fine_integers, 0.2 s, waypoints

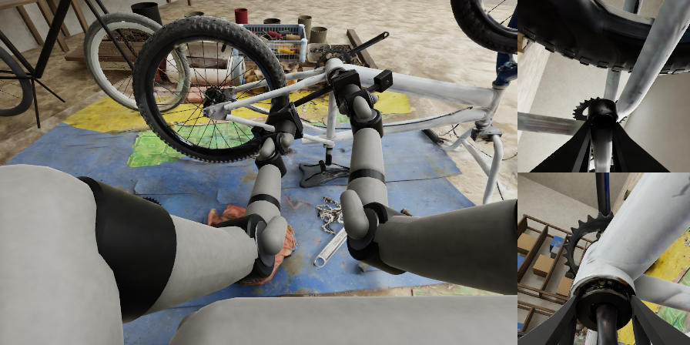R 774 -179 442, 100 1 -1, 0 -39 -92, 43. L 743 -38 370, 96 -25 13, 0 46 89, 16. Base. Camera 63 58 786, 70 1 -72, 0 -100 -1
77423,-17852,44219,-15116,9836,-14890,4268,74317,-3840,37008,9285,11469,6965,1580,0,0,0

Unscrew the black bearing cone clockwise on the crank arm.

77333,-17827,44164,-12716,11663,-12569,3738,74296,-3879,37003,9286,11456,6956,926,1,2,0
